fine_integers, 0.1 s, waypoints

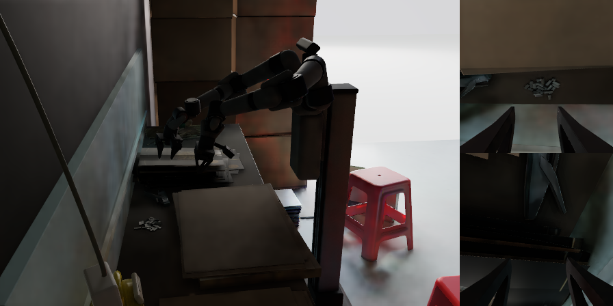R 565 -85 176, 23 -1 -97, 93 31 21, 52. L 431 174 216, 27 -1 -96, 0 100 -1, 38. Camera 485 1799 872, -10 -93 -34, -99 10 0
56460,-8479,17604,17269,23812,1844,5155,43140,17395,21604,-74,28720,-98,3849

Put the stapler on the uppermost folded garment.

56687,-7824,15387,18334,23123,2068,5320,42895,18336,21203,8,28737,2,3968
